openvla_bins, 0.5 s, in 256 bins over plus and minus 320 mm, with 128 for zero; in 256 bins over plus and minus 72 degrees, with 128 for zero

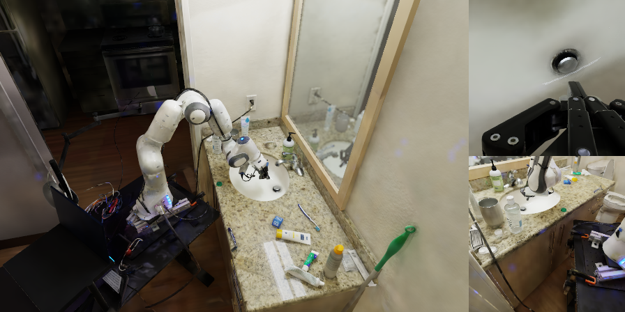R 198 129 1789, 45 62 65, 22 -77 59, 1. Camera 1211, 0 -77 -64

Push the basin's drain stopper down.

141 143 145 131 131 129 0
